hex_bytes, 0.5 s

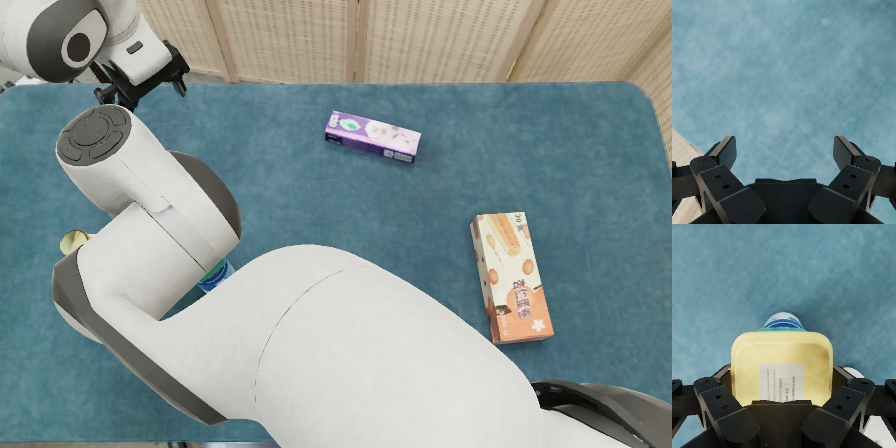R -213 689 229, 0 100 0, -75 0 -67, 68. L -298 673 477, 1 100 0, -70 1 -71, 85. Camera 850, 0 93 37, 100 0 0

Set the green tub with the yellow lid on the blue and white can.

7F97FB801800800800AA17FF7F47FD800800800000
